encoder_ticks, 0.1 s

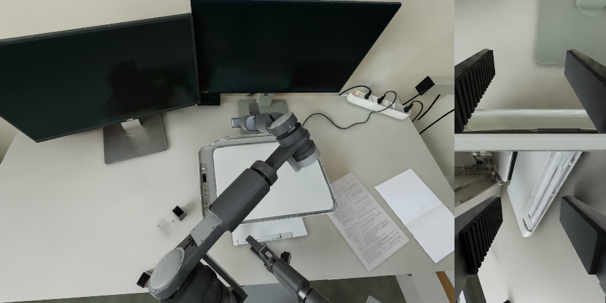R joints -89 103 41 -86 -20 41 105, 419 180 35, 65 53 -55, -43 -34 -84, 47. L joints -142 -97 143 -56 -5 72 -55, 806 180 184, 62 5 -78, 8 -100 0, 56. Camera 364 306 770, 48 -8 -87, -6 -100 6
1037,3225,2512,1068,1818,2518,3241,47,434,943,3680,1410,1986,2870,1421,56

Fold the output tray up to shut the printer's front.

1057,3225,2517,1082,1833,2514,3238,49,434,943,3680,1410,1986,2870,1421,59
